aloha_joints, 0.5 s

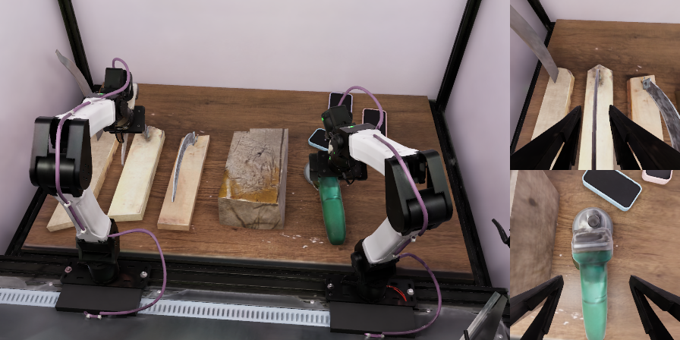R joints 20 71 45 -38 7 14, 277 -223 110, 46 4 -89, 9 -100 0, 87. L joints 0 80 55 -24 -3 -4, 378 317 157, 66 6 -75, 8 -100 -1, 35. Camera -668 -92 1045, 71 5 -70, 8 -100 0
[-0.004, 1.391, 0.956, -0.420, -0.054, -0.063, 0.40, 0.354, 1.232, 0.793, -0.668, 0.116, 0.238, 0.99]

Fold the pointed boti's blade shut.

[0.002, 1.308, 0.592, -0.072, -0.037, -0.055, 0.41, 0.354, 1.232, 0.793, -0.668, 0.116, 0.238, 0.99]
